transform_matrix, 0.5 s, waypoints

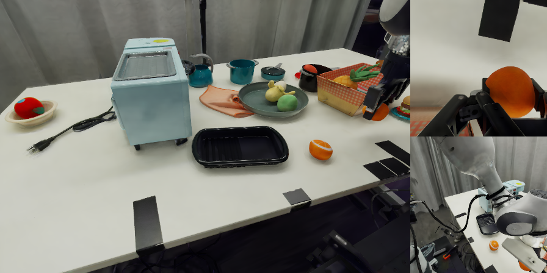R 397 -237 74, 0 0 -100, -3 100 0, 49. Camera 147 387 388, 73 -30 -62, -41 -91 -3
matrix: -1.000 -0.025 -0.001 0.397 -0.025 1.000 0.002 -0.237 0.001 0.002 -1.000 0.074; gripper: 0.049

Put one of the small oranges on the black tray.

matrix: -0.999 -0.048 0.000 0.441 -0.048 0.999 -0.003 -0.051 0.000 -0.003 -1.000 0.094; gripper: 0.008
